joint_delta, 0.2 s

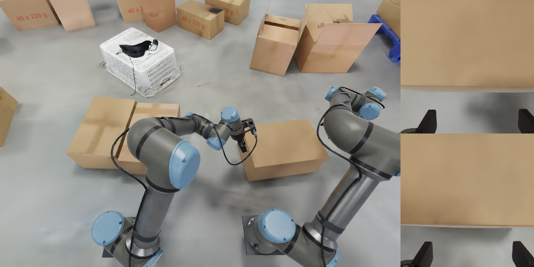R joints -125 -135 -68 -82 105 223, 526 -751 236, -5 39 -92, 99 16 1, 87. L joints -126 -125 -97 -32 76 43, 453 -271 228, 6 -38 -92, -99 -15 0, 88. Camera -153 -23 1222, 56 -1 -83, -1 -100 0

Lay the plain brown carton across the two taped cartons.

R499500497502498505501 L498496508489502506499
